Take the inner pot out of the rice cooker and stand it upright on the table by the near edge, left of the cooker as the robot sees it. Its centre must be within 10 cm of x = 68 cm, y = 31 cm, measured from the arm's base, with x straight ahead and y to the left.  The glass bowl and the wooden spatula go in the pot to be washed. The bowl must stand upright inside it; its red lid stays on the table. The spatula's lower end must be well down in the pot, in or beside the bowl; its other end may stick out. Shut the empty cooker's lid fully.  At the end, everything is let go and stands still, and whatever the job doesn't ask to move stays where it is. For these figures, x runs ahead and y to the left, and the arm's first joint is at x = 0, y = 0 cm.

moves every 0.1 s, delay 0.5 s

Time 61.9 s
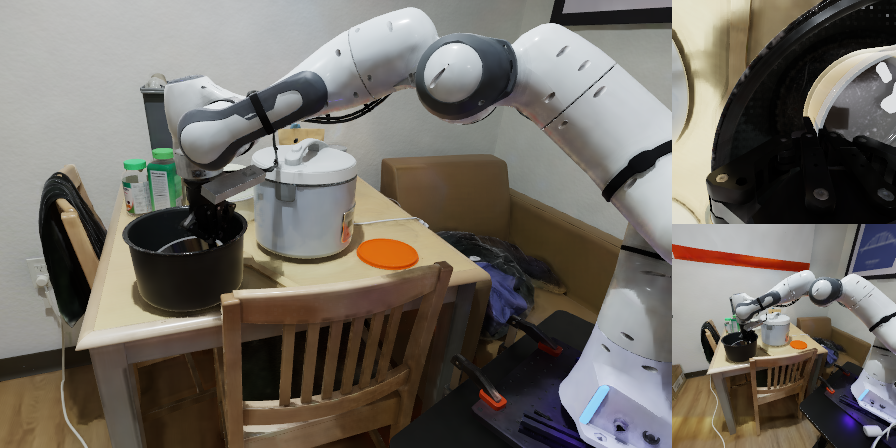C524 R442610449506599509444510417005e547516403

R498500502
hold
hold
R502499499
R502499499
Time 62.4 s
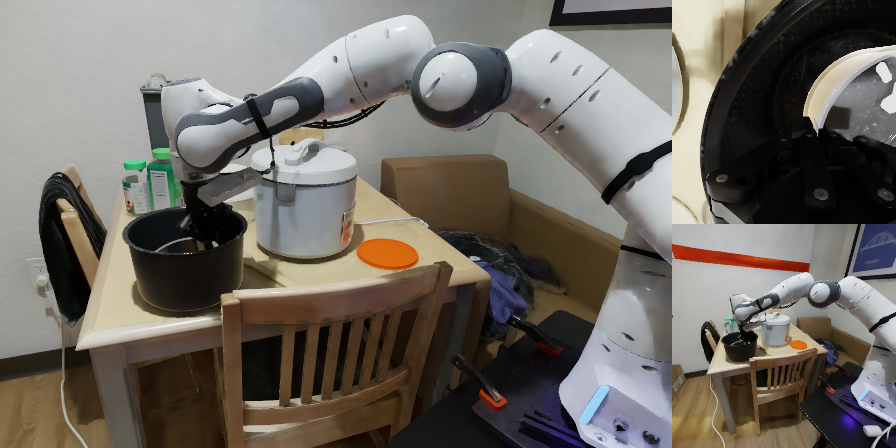C524 R439612450505599509445510417005e546518403

R501499499500500500516
R500499500500500500516
R500499500500500500515
R501501498499500499506
R503504497
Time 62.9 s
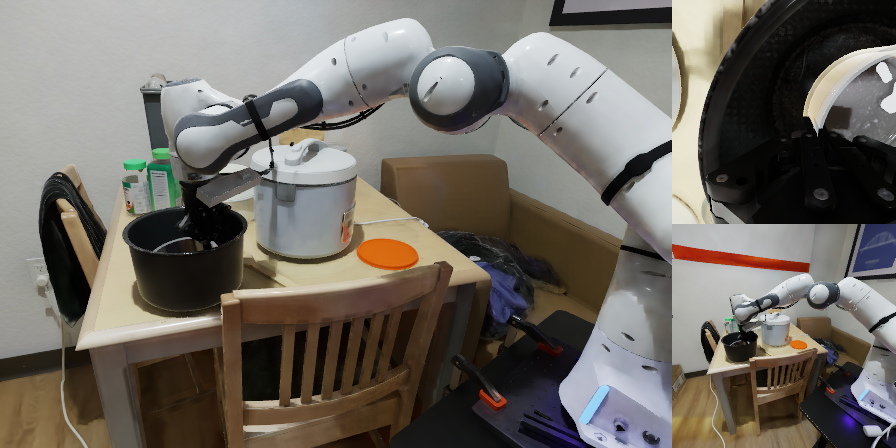C524 R439612450504599509445510417005e546519403

R505505497
R505489496499501500500
R505473494500501501500
R506446492500502504500
R507424490501503506500
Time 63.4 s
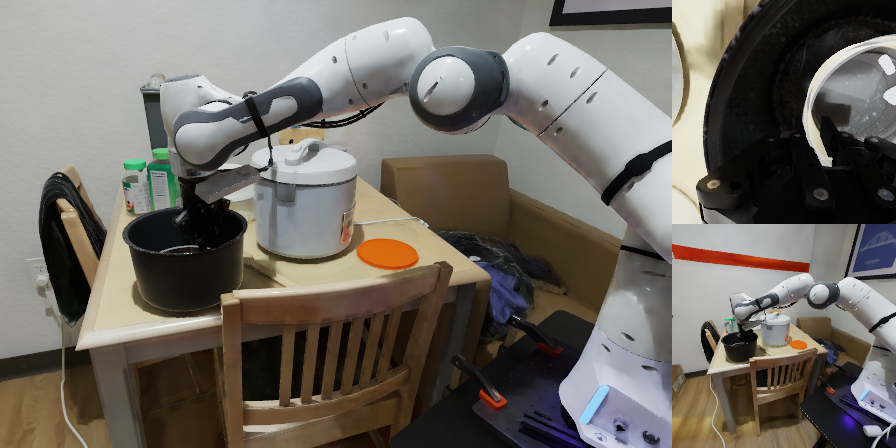C524 R437610451503599510445510417021e546518403

R527426484500504507505
R534448482499504505505
R554462478499505506500
R574485475499505506506
R568498476498505505506
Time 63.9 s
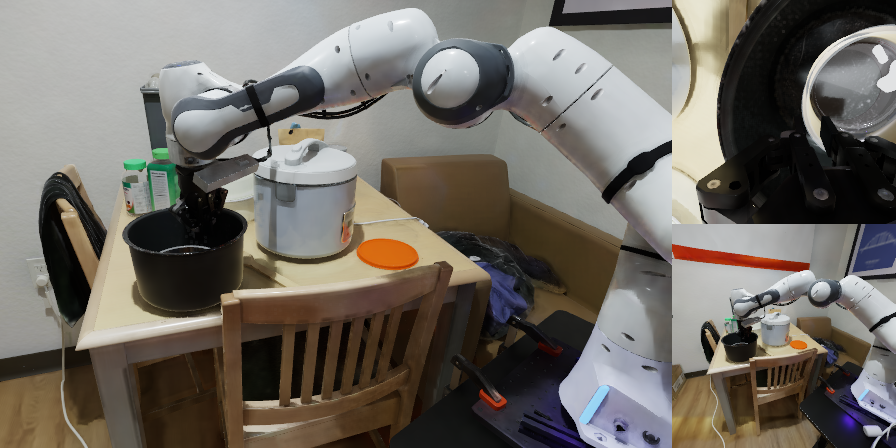C524 R435598452498599513444510417021e549512402

R586508471498505504505
R597515467498505505507
R606514465499505507507
R613517466500506509514
R617521466501506510508
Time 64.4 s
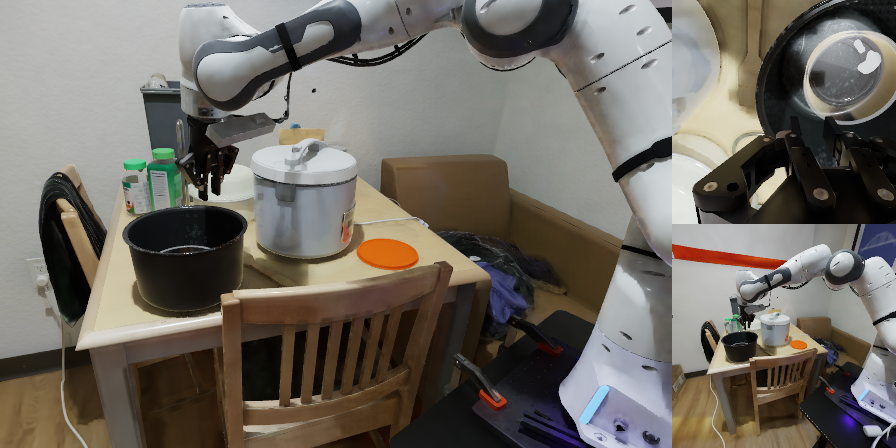C524 R445579450489598516442507419033e562491398

R600544470501505507507
R580564476501503505500
R550574484500503503500
R526577491
R509565496
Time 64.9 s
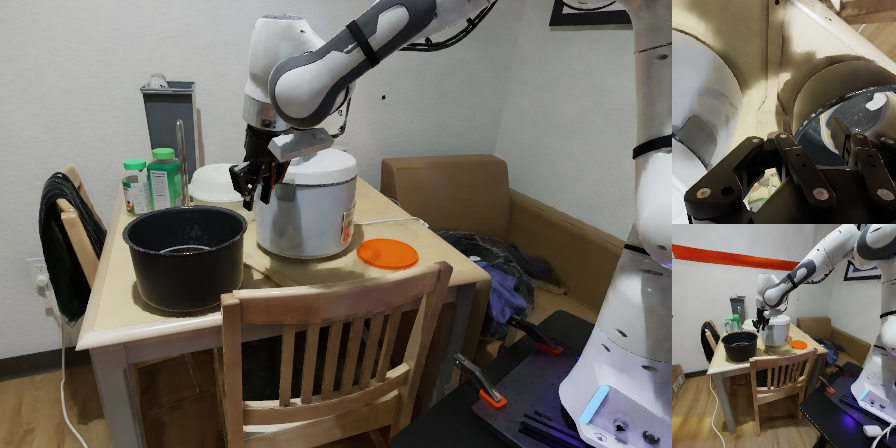C524 R472583444481597517438502422048e580474391

R500554497
R497534496
R496518497
R496507497
R497502497
